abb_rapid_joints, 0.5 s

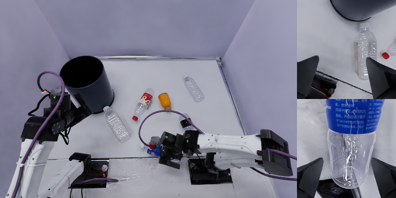R joints 71 68 34 -40 -3 -4, 53 -124 41, 4 27 -96, 97 -24 -3, 87. L joints -9 46 60 -66 -16 -37, 191 305 230, 64 17 -75, 48 -85 21, 87. Camera -110 9 856, 52 -2 -85, -2 -100 1
T_ROB_R: MoveAbsJ [71.4,68.1,33.8,-40.4,-2.7,-3.7], vmax, fine, tool0;
T_ROB_R: g_MoveTo 87.2;
T_ROB_L: MoveAbsJ [-9.2,46.0,60.5,-65.6,-15.9,-36.5], vmax, fine, tool0;
T_ROB_L: g_MoveTo 87.2;

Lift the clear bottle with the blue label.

T_ROB_R: MoveAbsJ [71.3,71.2,31.2,-30.4,-1.3,-1.9], vmax, fine, tool0;
